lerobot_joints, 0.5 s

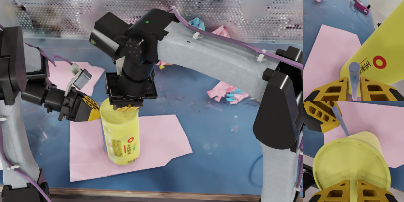R joints 60 105 103 -72 -2 45, 198 80 198, 12 26 -96, 27 -94 -22, 3. L joints 10 114 62 -79 66 99, 257 159 99, -10 -95 -31, -85 -8 51, 9. Camera -287 -2 779, 65 2 -76, 4 -100 0
{"right_j1.pos": 59.8, "right_j2.pos": 104.8, "right_j3.pos": 103.3, "right_j4.pos": -71.9, "right_j5.pos": -1.9, "right_j6.pos": 45.0, "right_grip.pos": 3, "left_j1.pos": 9.6, "left_j2.pos": 113.7, "left_j3.pos": 62.4, "left_j4.pos": -78.6, "left_j5.pos": 66.2, "left_j6.pos": 99.5, "left_grip.pos": 9}

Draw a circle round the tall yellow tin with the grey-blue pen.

{"right_j1.pos": 59.7, "right_j2.pos": 107.4, "right_j3.pos": 101.7, "right_j4.pos": -74.3, "right_j5.pos": -1.6, "right_j6.pos": 45.1, "right_grip.pos": 4, "left_j1.pos": -1.0, "left_j2.pos": 122.4, "left_j3.pos": 80.4, "left_j4.pos": -82.5, "left_j5.pos": 55.3, "left_j6.pos": 87.2, "left_grip.pos": 0}
